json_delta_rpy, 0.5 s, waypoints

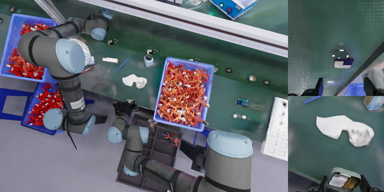R 219 118 75, 62 2 -78, 33 -92 23, 55. L 638 608 54, -12 73 -67, -99 -15 1, 67. Camera 149 1 1008, 15 4 -99, 29 -96 0

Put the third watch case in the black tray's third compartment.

{"right": {"position": {"x": -64.9, "y": -20.0, "z": -26.0}, "rotation": {"roll": 1.5, "pitch": 3.5, "yaw": -1.5}, "grip": 0.16}, "left": {"position": {"x": -0.1, "y": 0.3, "z": -0.2}, "rotation": {"roll": 0.1, "pitch": -0.1, "yaw": 0.0}, "grip": 0.78}}
